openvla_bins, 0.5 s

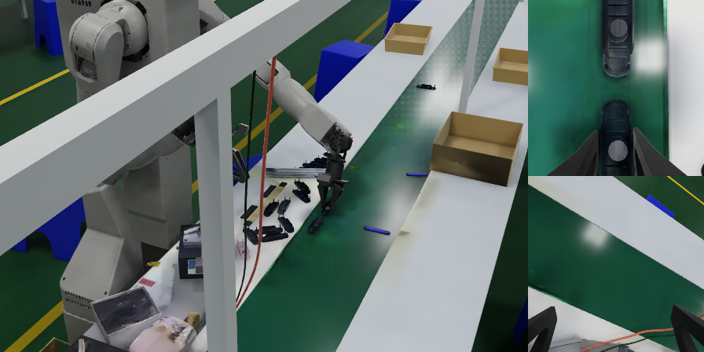R -53 3 1714, 71 70 1, -8 10 -99, 89. L 207 96 2147, -19 98 7, -90 -20 38, 27. Camera 1169, 0 -87 -49

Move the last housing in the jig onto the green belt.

128 128 128 128 128 128 253 128 131 129 129 127 129 109
